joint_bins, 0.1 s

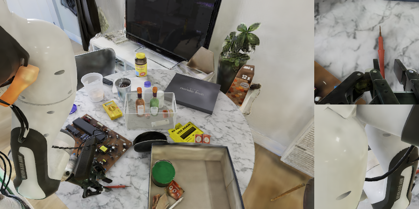R joints -51 30 28 -164 -149 123 -7, 283 -148 29, 40 -51 -76, -79 -61 0, 30. Camera 133 -471 745, 60 42 -68, 59 -80 3

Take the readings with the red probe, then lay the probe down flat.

129 129 127 129 128 127 129 86
